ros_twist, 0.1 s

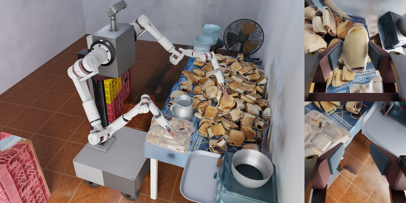R 561 -303 272, 38 32 -87, 64 -77 0, 50. L 822 162 298, 53 -39 -75, -9 -91 41, 46. Base. Head 0 52. Camera 901 -1475 1324, -30 77 -56, 93 37 0

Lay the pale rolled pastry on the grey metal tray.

right_twist: {linear: {x: 0.000, y: 0.000, z: 0.000}, angular: {x: 0.00, y: 0.00, z: 0.00}}
right_gripper: {position: 0.051}
left_twist: {linear: {x: 0.000, y: 0.000, z: 0.000}, angular: {x: 0.00, y: 0.00, z: 0.00}}
left_gripper: {position: 0.043}
cmd_vel: {linear: {x: -0.004, y: 0.000}, angular: {z: -0.10}}
head: {pan: 0.00, tilt: 0.00}
